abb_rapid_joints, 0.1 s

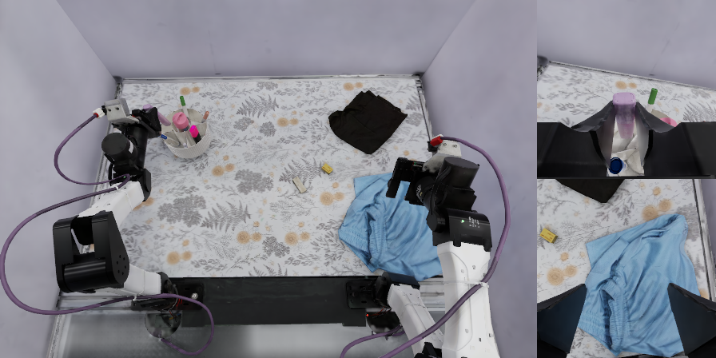R joints -11 55 54 -43 -1 0, 263 -351 189, 71 -12 -69, -17 -98 -1, 93. L joints 9 96 47 50 8 -13, 496 350 196, 100 1 2, 1 -97 23, 22. Camera 4 9 896, 37 0 -93, -1 -100 -1
T_ROB_R: MoveAbsJ [-10.5,55.1,53.9,-42.6,-0.9,0.1], vmax, fine, tool0;
T_ROB_R: g_MoveTo 93.0;
T_ROB_L: MoveAbsJ [8.7,96.4,47.2,50.1,8.4,-13.4], vmax, fine, tool0;
T_ROB_L: g_MoveTo 22.4;

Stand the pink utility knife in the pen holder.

T_ROB_L: MoveAbsJ [8.7,101.4,43.7,59.1,8.1,-13.3], vmax, fine, tool0;
T_ROB_L: g_MoveTo 0.0;
